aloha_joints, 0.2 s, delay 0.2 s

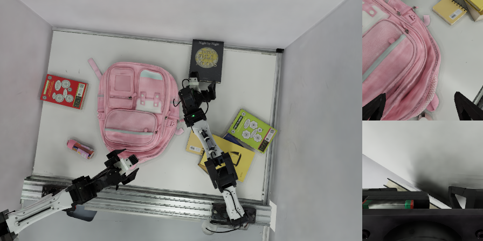R joints 29 145 107 -7 43 -4, 585 -207 36, 78 -35 -52, 2 85 -53, 86. L joints -61 82 53 -24 -10 -5, 209 87 140, 44 -44 -78, -77 -63 -8, 96. Camera 357 -126 1174, 4 1 -100, 10 -99 -1
[-1.060, 1.428, 0.933, -0.416, -0.167, -0.086, 1.00, 0.503, 2.534, 1.862, -0.115, 0.754, -0.067, 0.90]

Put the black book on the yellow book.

[-1.060, 1.428, 0.933, -0.416, -0.167, -0.086, 1.00, 0.522, 2.740, 2.340, -0.597, 0.939, 0.012, 0.99]
